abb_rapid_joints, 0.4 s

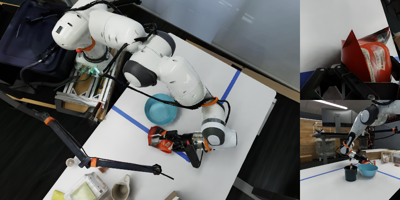R joints -20 70 -6 -63 -27 81 -85, 428 -349 47, -85 -21 -49, -53 45 72, 69. Camera 376 -425 997, -7 29 -96, 97 23 0
MoveAbsJ [-19.5,69.6,-6.1,-62.8,-27.1,80.9,-84.9], vmax, fine, tool0;
g_MoveTo 69.4;

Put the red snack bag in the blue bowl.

MoveAbsJ [-19.7,52.4,-5.5,-80.0,-27.9,85.2,-85.0], vmax, fine, tool0;
g_MoveTo 69.1;
